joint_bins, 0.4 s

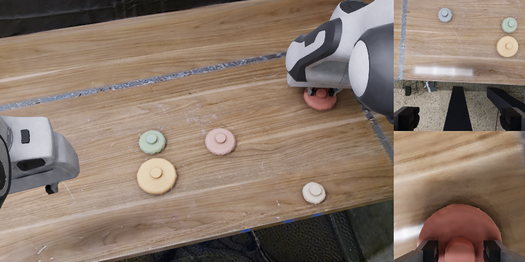R joints -10 42 -6 -107 8 149 40, 601 -426 27, 0 0 -100, -28 -96 0, 41. L joints 1 -38 1 -158 -1 120 45, 331 257 312, 0 -2 -100, 3 -100 2, 78. Camera 18 57 888, 53 -13 -84, -24 -97 0

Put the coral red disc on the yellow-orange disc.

128 128 128 128 128 128 128 138 128 128 128 128 128 128 128 255
